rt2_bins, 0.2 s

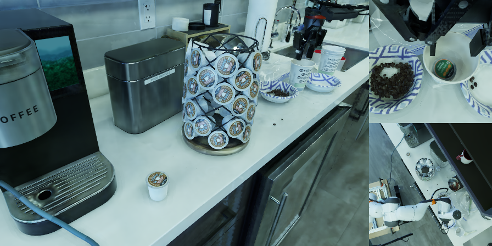R 686 -242 137, -1 0 -100, -2 -100 0, 54. Camera 89 593 426, 73 -41 -54, -47 -88 2

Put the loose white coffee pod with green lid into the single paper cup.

0 128 128 150 128 128 128 0
